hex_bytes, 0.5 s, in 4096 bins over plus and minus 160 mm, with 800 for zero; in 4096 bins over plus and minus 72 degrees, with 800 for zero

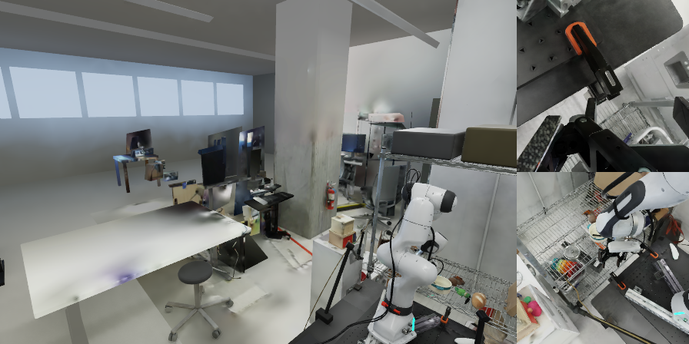R 877 995 1392, -48 86 14, -15 -24 96, 71. Camera 1085, 0 24 97, 100 0 0

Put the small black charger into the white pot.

CE773DB0D6D08F7B41214
